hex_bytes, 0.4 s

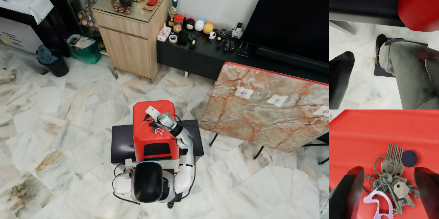R -54 974 444, -42 87 27, 57 2 82, 49. L -228 1425 261, 3 90 43, 99 -10 14, 76. Camera 1529, 1 88 48, 100 -1 0

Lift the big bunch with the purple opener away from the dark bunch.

80B7E78457E17D08265ED800800800800800800000
